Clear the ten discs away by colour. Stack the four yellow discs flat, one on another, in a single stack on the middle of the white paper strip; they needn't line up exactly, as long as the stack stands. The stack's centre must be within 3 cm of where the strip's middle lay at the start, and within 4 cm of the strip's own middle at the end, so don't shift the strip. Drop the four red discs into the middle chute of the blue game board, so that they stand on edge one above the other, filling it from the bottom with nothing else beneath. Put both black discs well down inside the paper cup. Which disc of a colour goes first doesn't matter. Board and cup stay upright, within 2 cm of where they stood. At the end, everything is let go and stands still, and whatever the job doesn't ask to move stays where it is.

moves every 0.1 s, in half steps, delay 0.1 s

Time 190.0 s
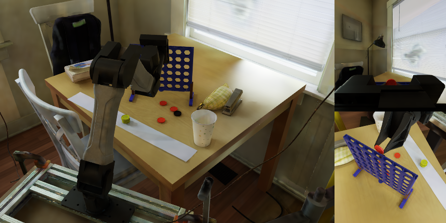C536 R496618525512467594599499487028

R502464516516498498490
R500468514513498499490
R499470509512498500490
R498468503510498499490
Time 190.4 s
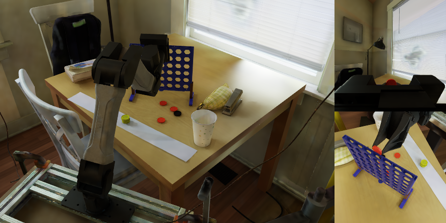C536 R496617527511465593599499487028

R498468503510498499490
R498468503510498499490
R498468503510498499490
R496470502510498499490
R497476501507498500490
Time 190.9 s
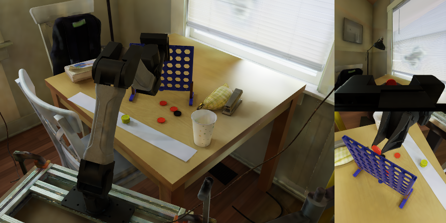C536 R496616527511463592599499488028

R497488501
hold
hold
hold
